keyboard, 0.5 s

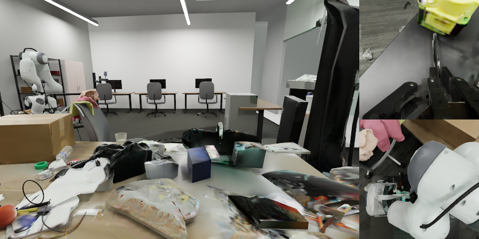R -1416 478 1719, -54 82 21, 25 -9 97, 9. Camera 540, 0 22 98, 100 0 0

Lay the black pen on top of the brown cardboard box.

> f2 s1 x8
